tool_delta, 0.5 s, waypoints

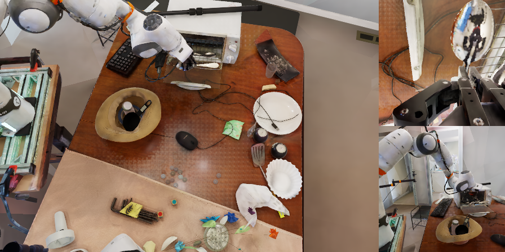R 26 963 776, 44 88 18, 6 -23 97, 9. Camera 1078, 0 90 43, 100 0 0

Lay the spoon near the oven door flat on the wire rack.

R527535502500499509491
